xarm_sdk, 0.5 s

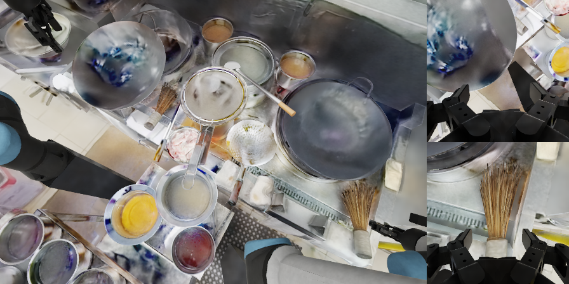R 420 -713 189, 31 10 -95, 25 -97 -2, 71. L 337 443 499, 1 0 -100, -66 -75 -1, 85. Camera 140 -200 929, 32 19 -93, 51 -86 0
right.set_servo_cartesian([420.4, -713.2, 189.5, -178.9, -19.0, 14.3])
right.set_gripper_position(711)
left.set_servo_cartesian([336.8, 443.3, 498.5, -179.7, -0.4, -41.2])
left.set_gripper_position(850)

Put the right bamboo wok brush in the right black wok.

right.set_servo_cartesian([378.0, -723.4, 179.2, -179.8, -19.2, 11.8])
right.set_gripper_position(712)
